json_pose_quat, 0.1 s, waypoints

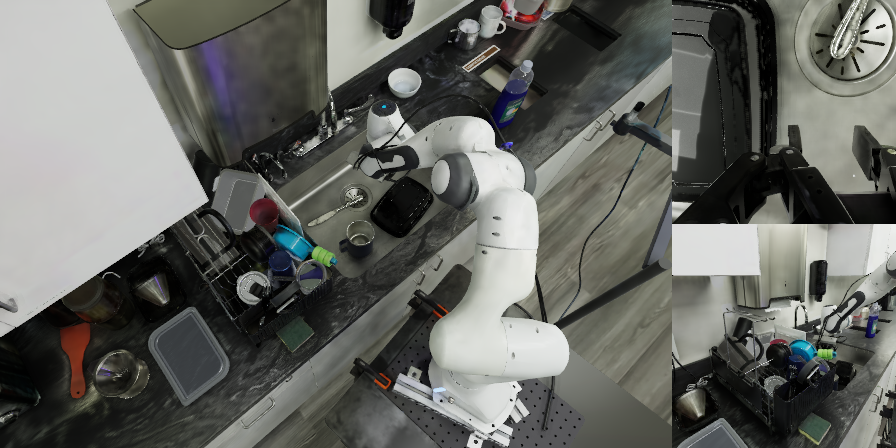R 573 -373 -53, -1 -2 -100, 100 9 -1, 39. Camera 98 344 1251, 31 -33 -89, -74 -67 -1
{"arm": {"position": [0.573, -0.373, -0.053], "rotation": [0.002, 0.674, 0.739, -0.011], "gripper": 0.039}}

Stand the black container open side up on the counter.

{"arm": {"position": [0.575, -0.370, -0.060], "rotation": [-0.001, 0.677, 0.736, -0.008], "gripper": 0.038}}
